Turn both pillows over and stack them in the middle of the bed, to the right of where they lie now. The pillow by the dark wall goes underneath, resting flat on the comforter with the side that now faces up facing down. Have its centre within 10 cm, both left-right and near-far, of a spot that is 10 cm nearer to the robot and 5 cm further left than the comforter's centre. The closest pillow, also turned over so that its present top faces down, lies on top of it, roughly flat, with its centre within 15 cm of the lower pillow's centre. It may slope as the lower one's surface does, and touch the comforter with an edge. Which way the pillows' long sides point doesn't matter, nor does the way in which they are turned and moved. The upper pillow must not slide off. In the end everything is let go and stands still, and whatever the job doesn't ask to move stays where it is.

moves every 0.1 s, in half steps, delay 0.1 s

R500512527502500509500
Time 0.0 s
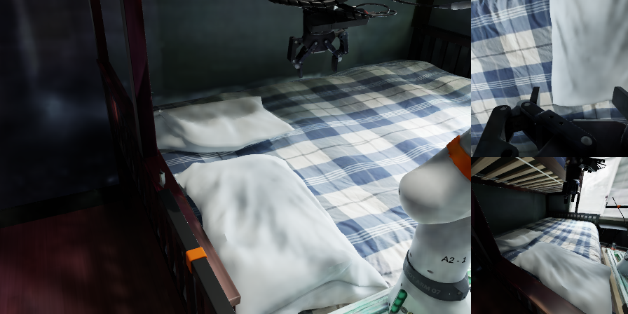C530 R551586503509599510403511479088e605522392

R502524556503500518500
R504536579502502526500
R503534568501500524500
R503534572501500524500
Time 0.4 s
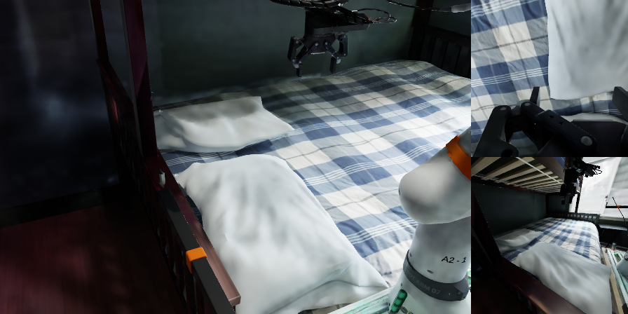C530 R552590511501599512402503481088e605521395

R499534576502498526500
R499534583503498530500
R500528567503498525500
R503530572503500525500
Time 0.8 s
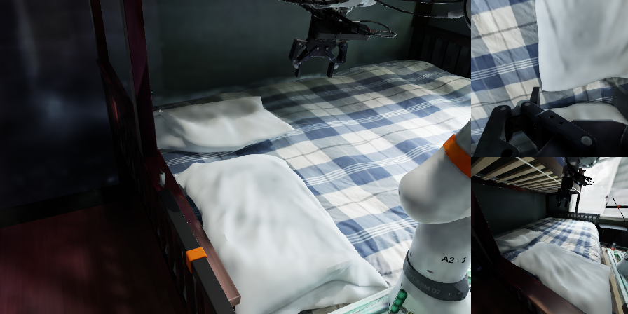C530 R552595522488598513402491482088e604521401

R501530576505500526500
R500534584504498529500
R502528570503498525500
R501528576503498525500
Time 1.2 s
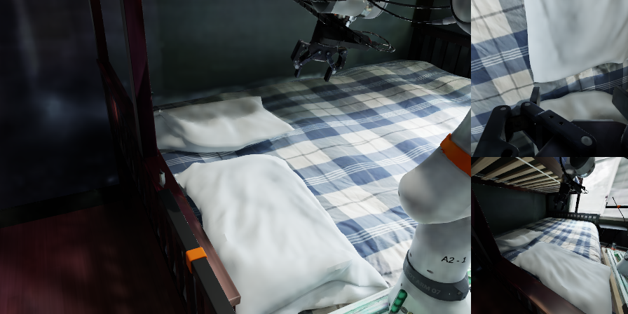C530 R552599531477596515404480482088e603521407

R500526584505498526500
R498526596504498529500
R500520582504498522500
R501524586504500522500
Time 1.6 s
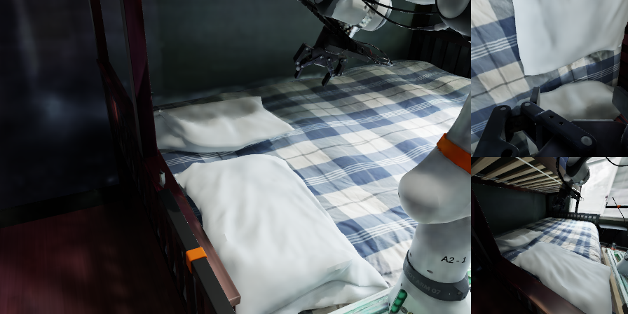C530 R553605542464592516407467482088e601522416

R499526593505502524500
R498528601506502528500
R501524586504500522500
R505530588504502522500
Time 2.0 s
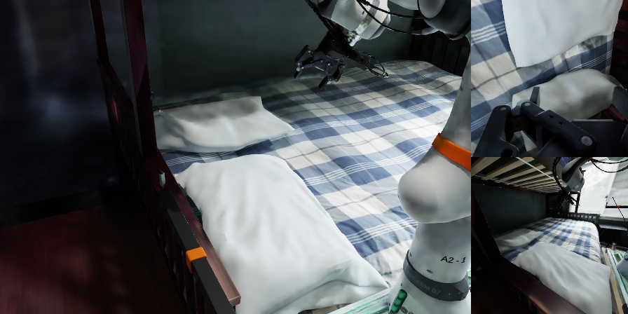C530 R553610553454587518412456484088e599524425

R503532592502506523500
R502536598502508526500
R503528585500506520500
R504536586499508518500
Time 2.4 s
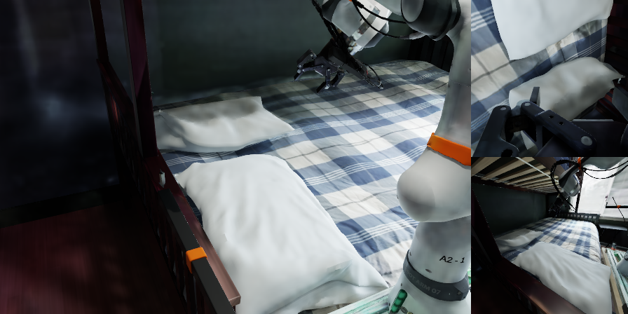C530 R554616563446581520416447488088e596527435

R502538588495512521500
R502542590493514525500
R503534575495510521500
R504538576495510521500
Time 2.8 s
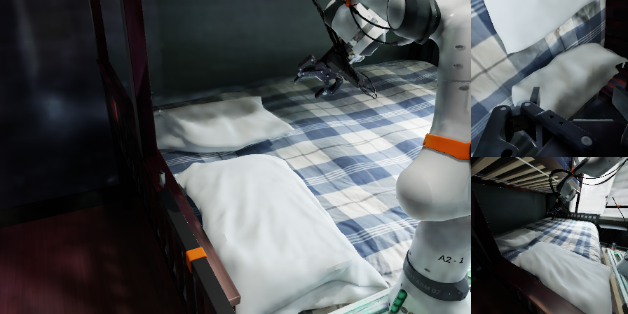C530 R555622572441578522420440495088e595532444

R502540580494514522500
R501542589492516526500
R500534574494512522500
R501538579491512522500
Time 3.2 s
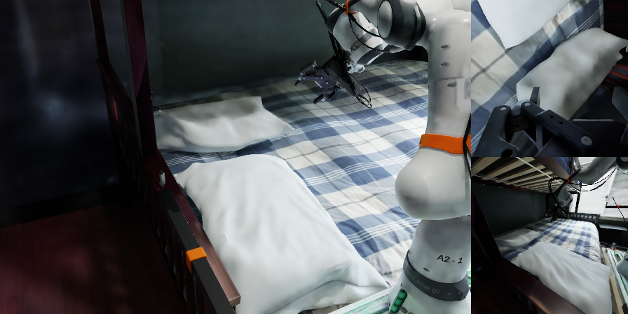C530 R556629581437573525425434504088e595538453

R500540582492514523500
R499542590489518526500
R500534577491516522500
R501538579489518523500
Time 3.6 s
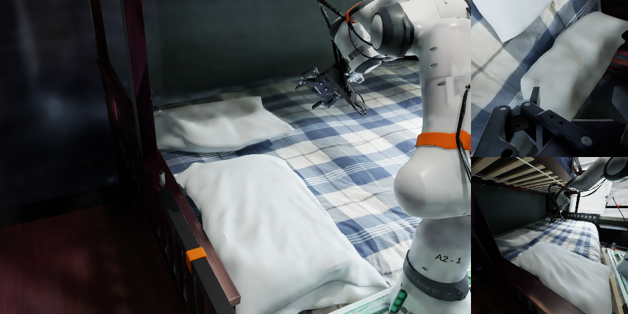C530 R558638591432568527433427514088e595547463

R500538584489518526500
R501540589489520528500
R501532579491516524500
R502530573491516522500
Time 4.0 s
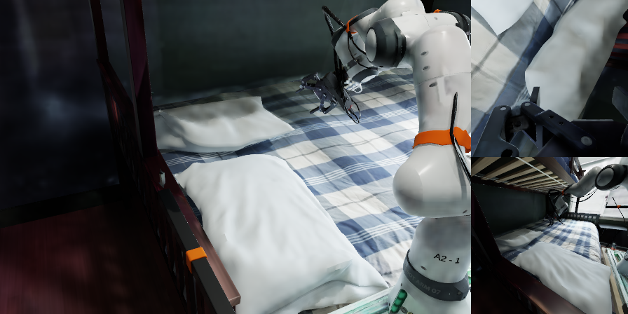C530 R559646600429563531441423523088e596556471

R500522567493514520500
R498516561494512519500
R498512554493510518500
R497508547495508516500
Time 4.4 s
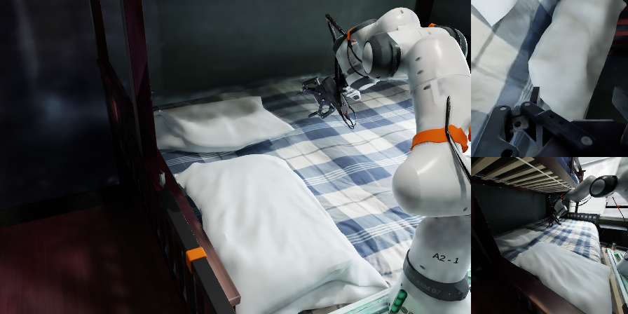C530 R560650606428561533446420528088e598563475

R498504541496508515500
R497500537498506514500
R498498534497506512500
R498498534497506512500
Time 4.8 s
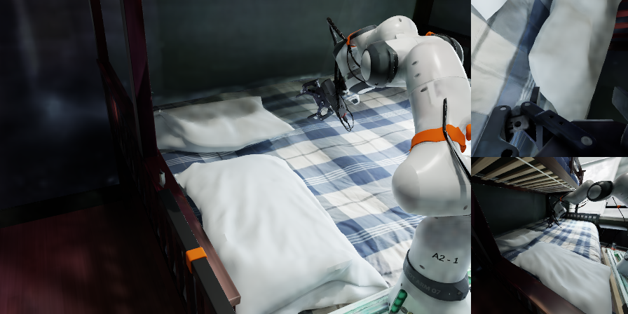C530 R560653610427559534450419531088e598568478

R498498531497506512500
R497496527497506512500
R498494521498504511500
R499490518499502508500
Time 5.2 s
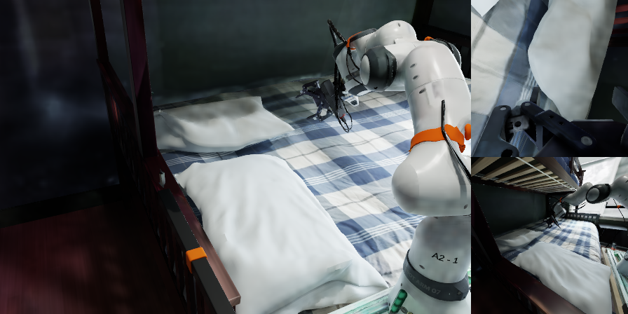C530 R560655613426557535453418534088e599571480

R497488517499502508500
R496486515499502508500
R497488512499502508500
R497490510499500506500
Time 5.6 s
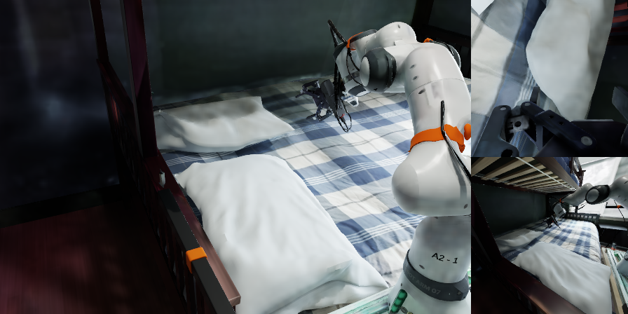C530 R560654613426556536454418534088e599572480

R500494507
R501498504
hold
hold
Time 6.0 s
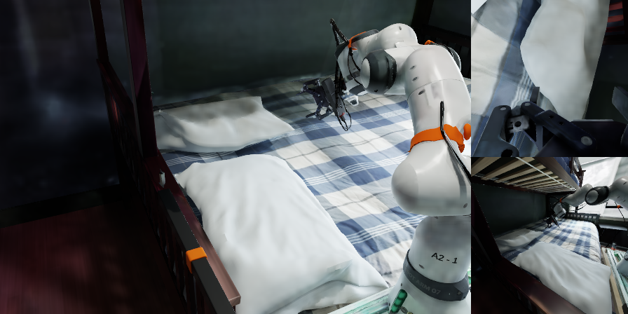C530 R560653615424555536456417534088e600573481

hold
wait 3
R488526501503502508500
R478554507506504515500
R478560507508504514500
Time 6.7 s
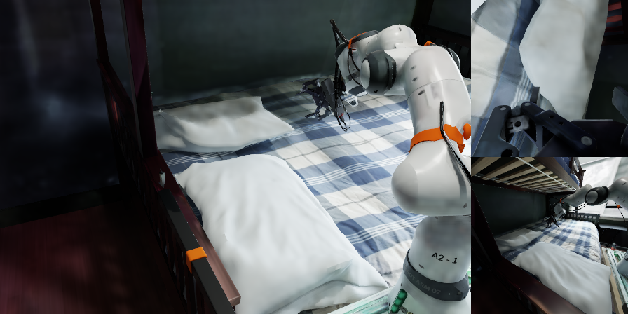C530 R558655615423552536459416535088e600576481

R479578513512504516500
R478582521516506515500
R482566523515506514500
R481572524518508514500
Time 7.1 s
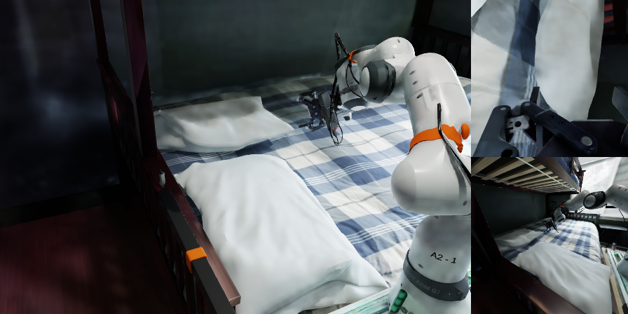C530 R554666615419543538468411533088e601583484

R479576525518508514500
R482562523516506511500
R491566519512504506500
R499566518510504500500
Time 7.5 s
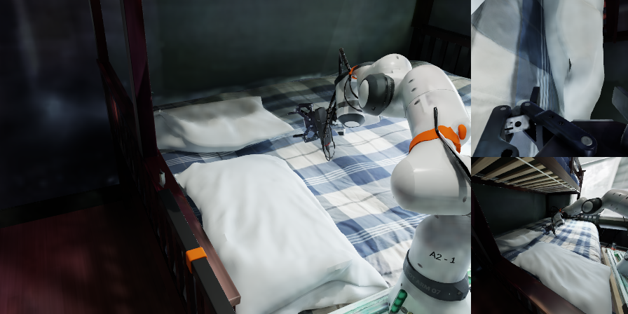C530 R551676616416536542476408530088e602593485

R485546516510504500500
R467528517511504502500
R452514516511502502500
R445508516511502502500
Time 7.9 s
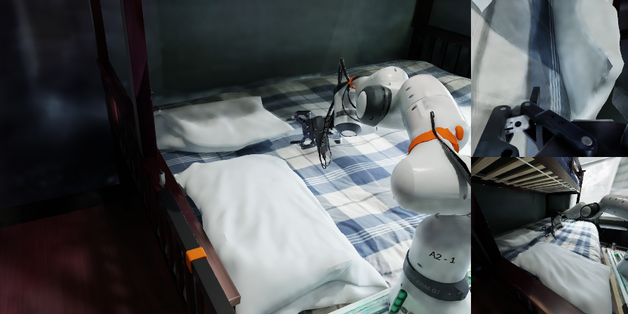C530 R549681617416533543479407529088e602600486

R445508513510502500500
R448512511510504500500
R456514510509504498500
R469514508508504497500
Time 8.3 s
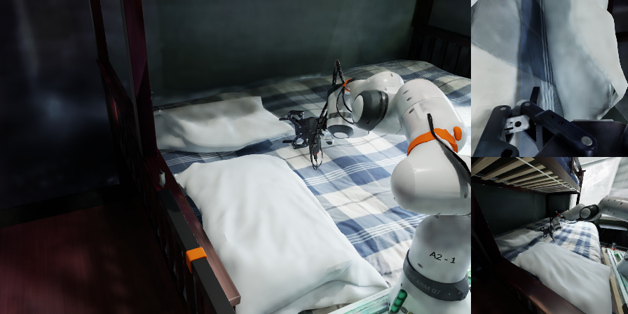C530 R541680618415528544482405527088e600603486

R476514508508502497500
R479512508508502497500
R476512508508502497500
R473512507508502497500
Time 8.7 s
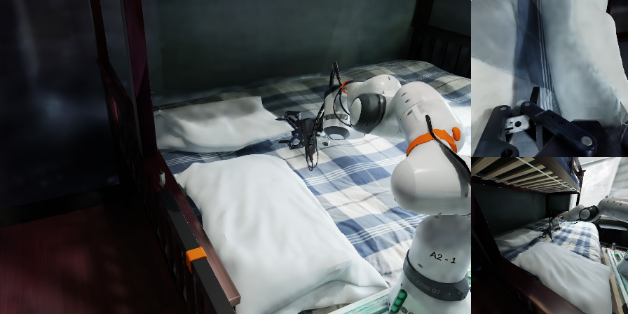C530 R538680618414526544484405526088e598605486

R469514505506502495500
R474514505506502495500
R479512505506502495460
R486512505505504494460
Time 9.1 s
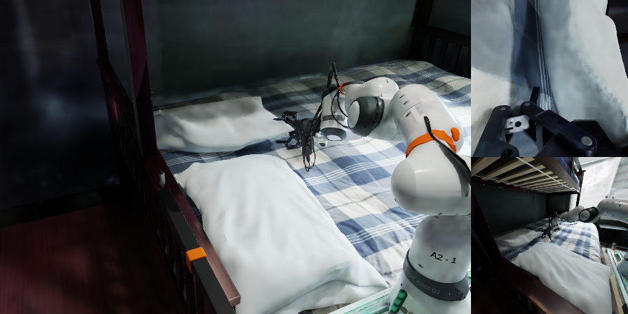C530 R536681618414525544485404525086e597607486

R489512506505504494460
R491512504505504494460
R490512503505502494460
R490510500504502495460
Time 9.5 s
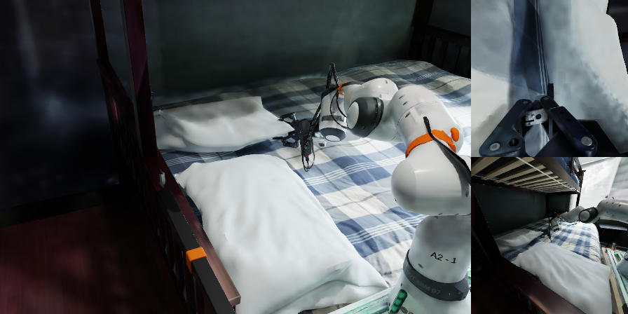C530 R535681619414525545484404524047e597608486

R493508500502500496460
R495514496499500496464
R495518494499500496471
R495518494498500497473
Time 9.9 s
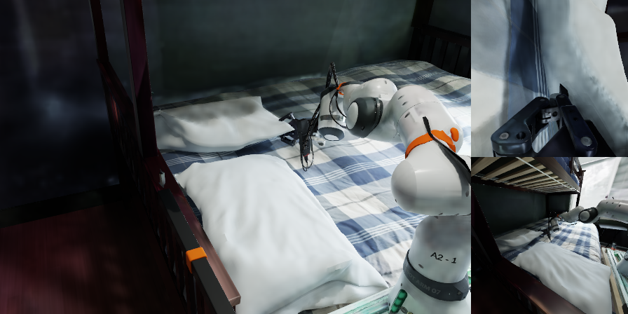C530 R535680620415524546485404522027e597608486

R495518494496500495474
R494518492496500495474
R494518492
R494518492
R494518492
R494518492
R494518492
R494518492
R494518492
R494518492
R494518492
R494518492495500496490
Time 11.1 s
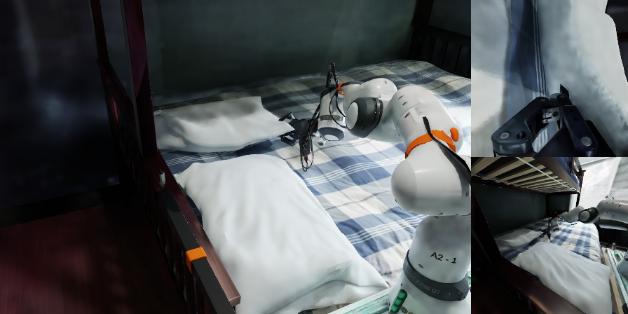C530 R535680620415524546484404521026e597607486

R494518492495500496490
R494518492495500496490
R494486492496500498490
R494452492497500500490
R494418492498500501490
R496390491498500504490
R497370485498498504476
R499362481499496506477
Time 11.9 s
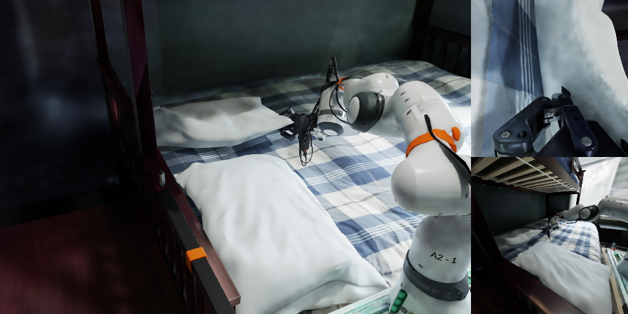C530 R534670622415522548486403520022e597602486

R502394476498496504479
R507426475497496502480
R511456474495498504481
R513468478495498504482
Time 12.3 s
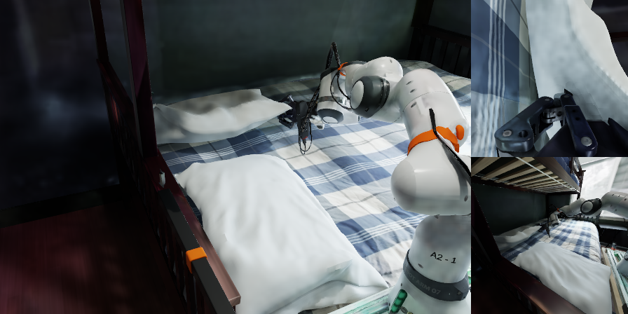C530 R533661621415522548486403519019e597593485

R513470481495498504482
R514468482
R513468483
R508474484
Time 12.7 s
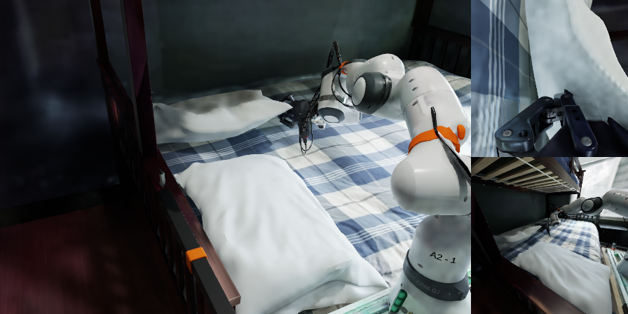C530 R534659621415522548487403520018e598591485

R501486484
R495498486
R490506490
R491508494
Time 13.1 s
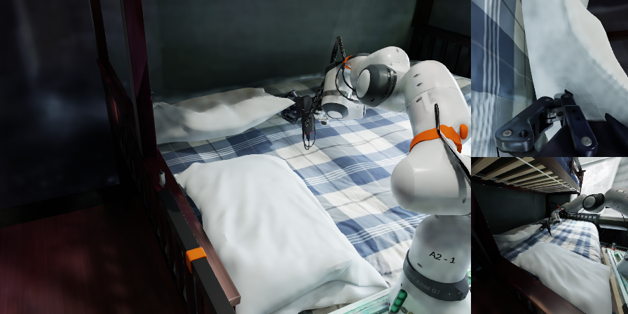C530 R535656619415522547487403521018e599587484

R492508499
R493506500
R491504502
R492504503
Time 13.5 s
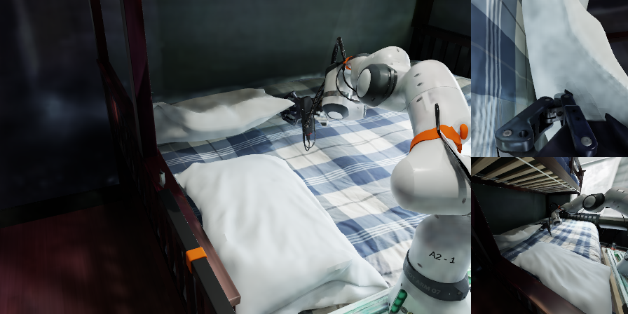C530 R535656619414521547488403521018e600586484

R492504503
R495504504
R495506504
R495506504
R498506504
R498504504
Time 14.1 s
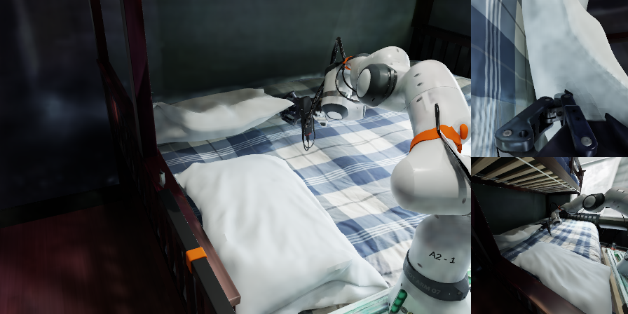C530 R534656618414521546488403521018e599587484

R499504506
R499504506
R501502504
R501502504
R502502503
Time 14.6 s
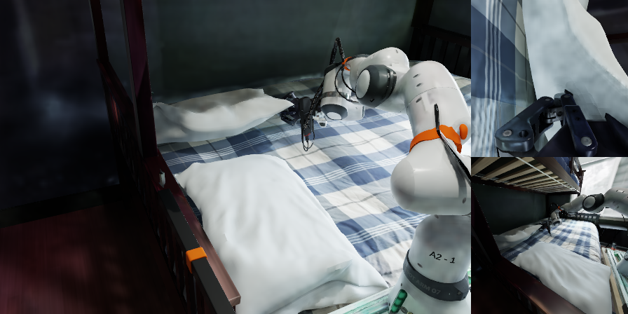C530 R534657619414521546488403521018e599587484

R502500503
hold
hold
hold
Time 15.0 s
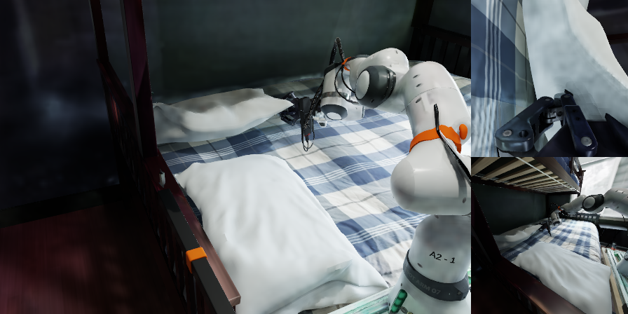C530 R534657619414521546487403521018e600587484

R529470479486506505490
R556440454473510510490
R582410430459514515490
R602382410453518517490
R584398416465514513490
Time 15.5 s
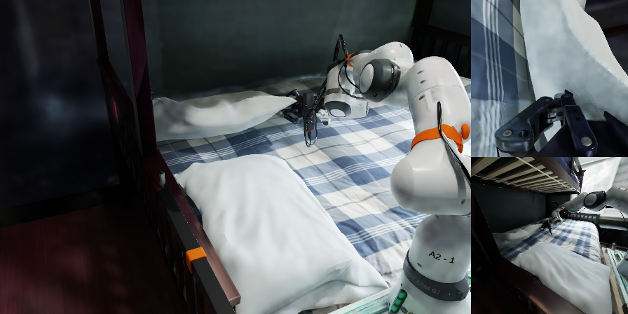C530 R540651616415523547494407535019e602579482

R582392402463514514490
R579390392459514518490
R557412406467510517490
R564400401466512518490
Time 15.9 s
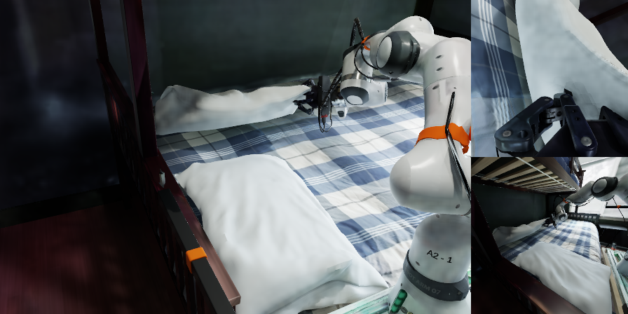C530 R552640609417527549501414551019e607562475

R572392392460512520490
R558412407469510518490
R570404403465512521490
R578402400461514524490
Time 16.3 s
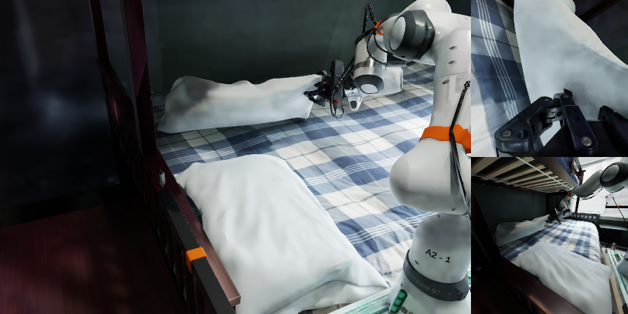C530 R559629601418530549509422562020e610550466

R589402402454516529490
R599402405451518531490
R604414416452520533490
R603428424452520533490
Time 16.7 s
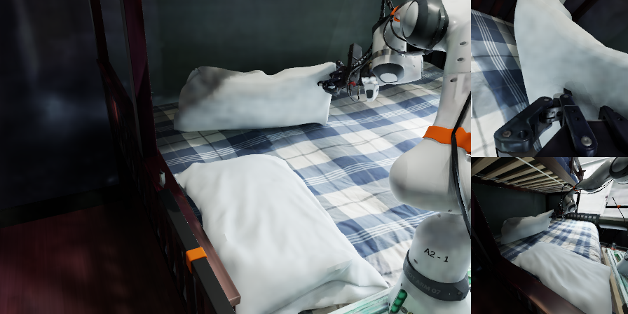C530 R570619595418531549520436574020e612542459

R578450437463516527490
R576456444463516527490
R576458449461518528490
R564466453467516527490
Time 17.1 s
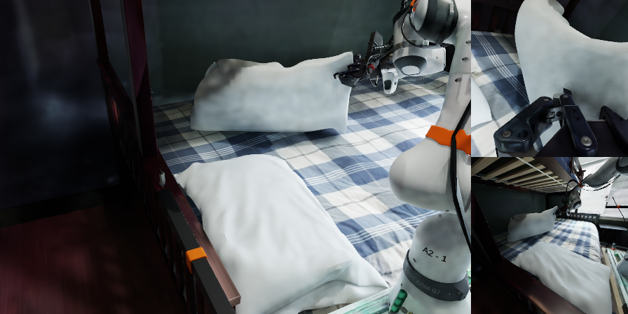C530 R583611590419531549532454583020e614537452

R576462454466518528490
R583462451460520530490
R570470453465516526490
R579468452461518528490
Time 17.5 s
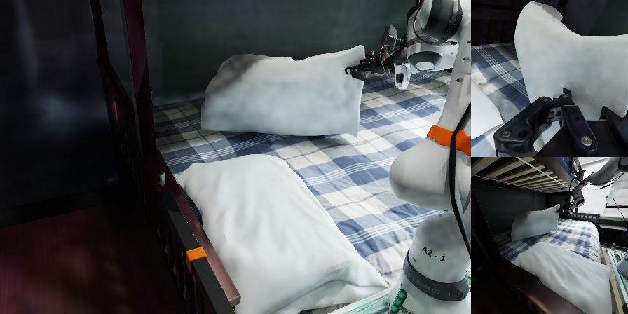C530 R592606588419530551542469585021e616536450

R584466453459520532490
R571472458466518528490
R578472457463518530490
R585472457458520531490
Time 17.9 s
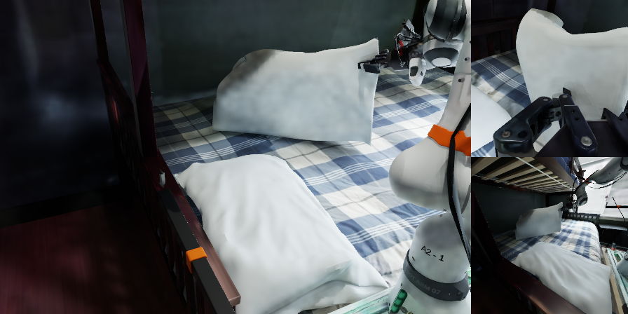C530 R602601586420529552550485585022e618535448

R569478462466516528490
R576484464464518529490
R579492466462522533490
R587506473459526535490
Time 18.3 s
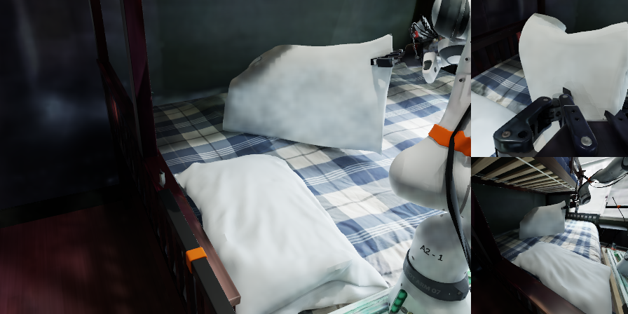C530 R612599585421529555558504581021e620535446

R594520476457528536490
R596538482458532538490
R597552486458532538490
R596566492458534541490
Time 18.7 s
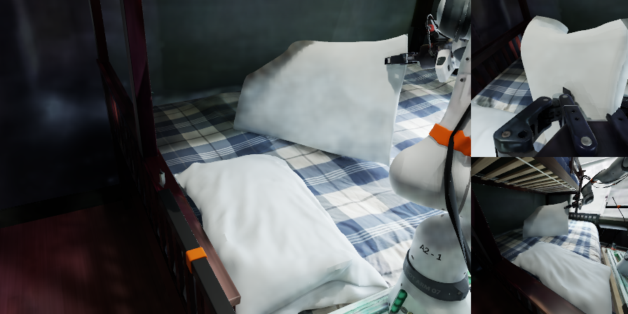C530 R625599585425529560566525571021e623535446

R597578493456536542490
R597588493456538542490
R594594493455538540490
R592596494456538538490
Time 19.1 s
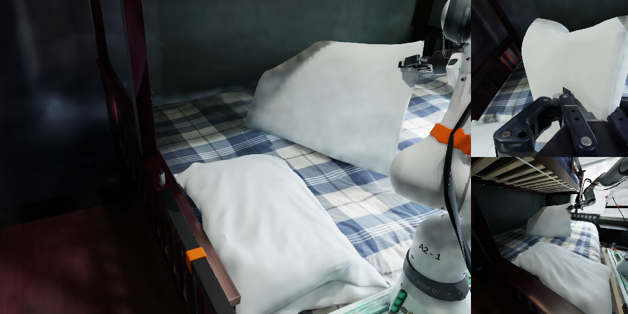C530 R636605586430528566570545555021e626538448

R590580498460536537481
R588556505466536535482
R597540513469538533482
R581520512479532523482
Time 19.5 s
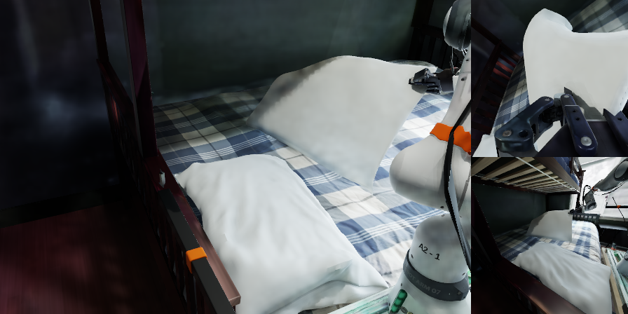C530 R647620585435532568567567533019e630542452

R588520515485532521490
R597526518485534521490
R592524517489532518490
R601532520491532519490
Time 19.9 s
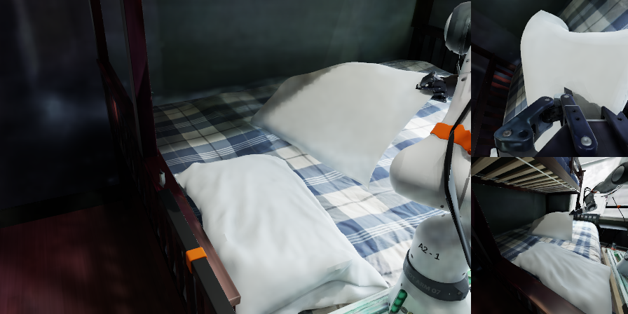C530 R656626586440535572562577515019e633546455

R605538522496534518490
R609540524496534518490
R613546526499534518490
R616546526500534517490
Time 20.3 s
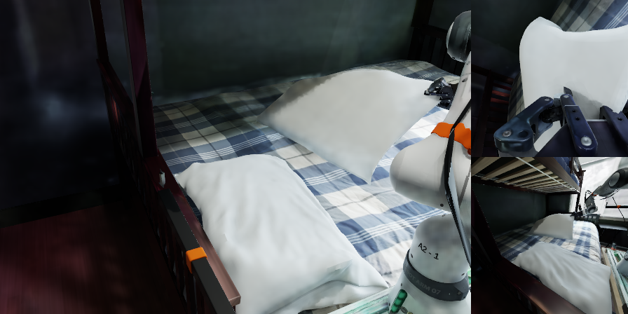C530 R666633589445533576557582505019e637551458

R619548527500534517490
R597534520501530512490
R598532522501528512490
R601534522502530513490
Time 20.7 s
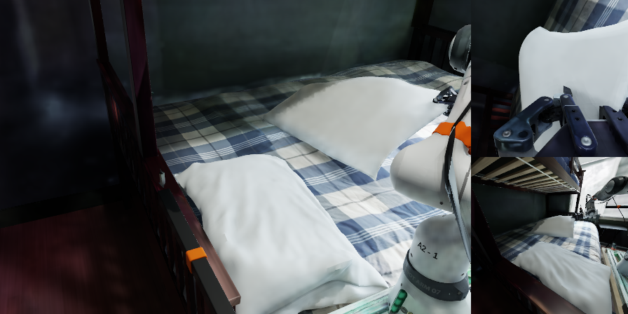C530 R676641592450531581551586498020e641559461

R612538524502532513490
R599530519503528510490
R602536517504528512490
R606538519504530512490
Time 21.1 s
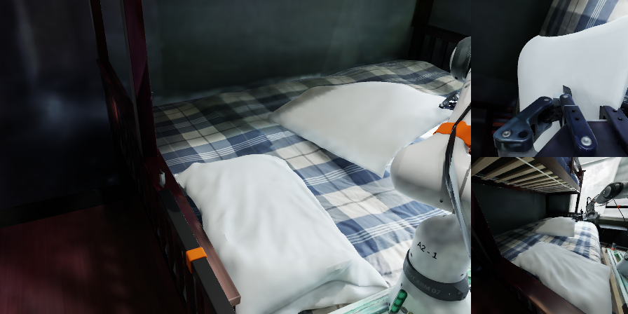C530 R684646594455530584546588494020e644565463

R614544523502534513490
R597532518503528510490
R597538518504528509490
R600542518506528511490
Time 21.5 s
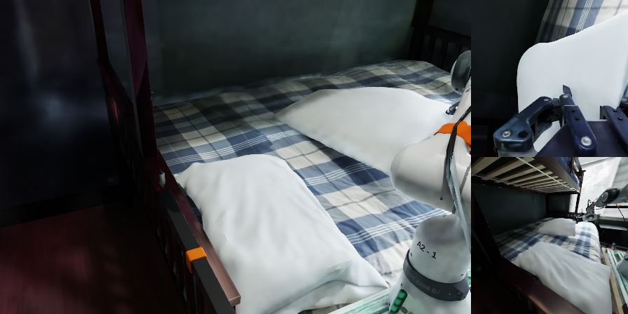C530 R694654597462528588540591488021e648574466

R600544518506528511490
R598554515504528509490
R592556514504526509490
R584554513504524509490
